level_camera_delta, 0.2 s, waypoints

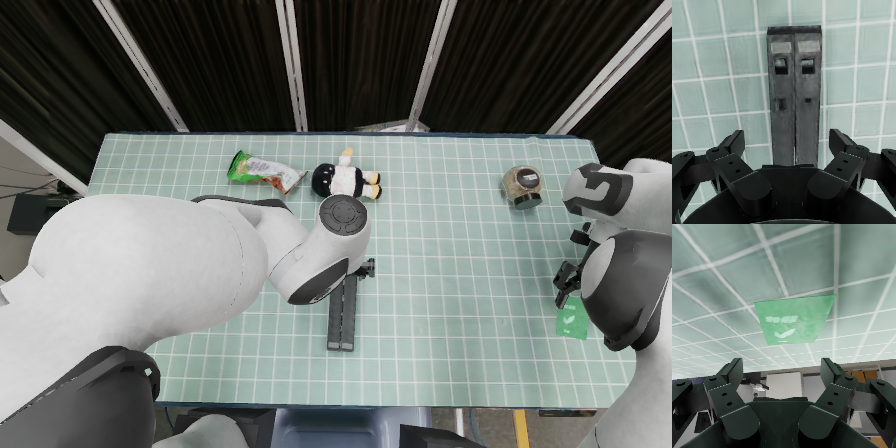R 540 802 139, -22 64 -74, 95 -2 -30, 77. L 12 793 216, 0 100 0, 100 0 -8, 85. Camera 852, 0 92 39, 100 0 0

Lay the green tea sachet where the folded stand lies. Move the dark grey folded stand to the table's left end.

R508510500497497503501 L509515501499496499500
